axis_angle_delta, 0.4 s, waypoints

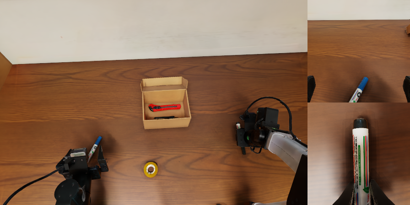R 300 -329 16, 33 -3 -94, -5 -100 1, 14. L 232 271 149, 96 11 -27, 9 -99 -8, 93. Camera 43 31 792, 50 0 -87, -4 -100 -2

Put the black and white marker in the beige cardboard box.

right position: 1.5 4.1 7.0; rotation: -0.02 0.06 1.00 15.7; gripper: 0.0
left position: 0.0 0.0 0.0; rotation: 0.34 -0.94 -0.02 0.1
